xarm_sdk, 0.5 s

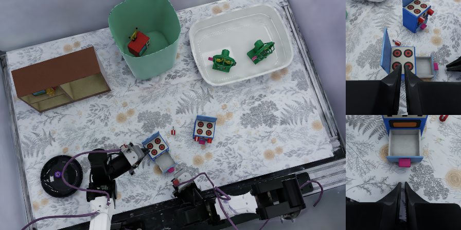R 131 52 25, 83 29 -48, 33 -94 -1, 6. L 249 126 123, 30 -91 -28, -95 -32 0, 4. Camera 57 88 1387, 22 -6 -97, -27 -96 0
right.set_servo_cartesian([130.5, 51.7, 24.9, -178.7, -61.2, 18.2])
right.set_gripper_position(56)
left.set_servo_cartesian([248.9, 126.2, 123.1, 179.0, -73.6, -70.7])
left.set_gripper_position(35)

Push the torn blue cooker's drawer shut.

right.set_servo_cartesian([132.7, 52.2, 27.8, -179.1, -61.9, 18.2])
right.set_gripper_position(55)
left.set_servo_cartesian([248.9, 126.2, 123.2, 179.5, -73.7, -71.2])
left.set_gripper_position(31)
